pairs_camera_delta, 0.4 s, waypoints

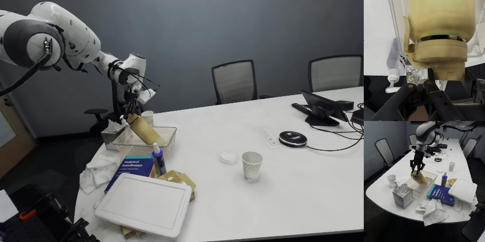R -304 -30 994, -30 79 54, -26 48 -84, 42. Camera 628, -11 -88 -46

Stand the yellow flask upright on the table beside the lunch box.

position x=+21 y=-94 z=-82 rotation rx=+5.2 ry=+0.6 rz=+15.5 grip=-39
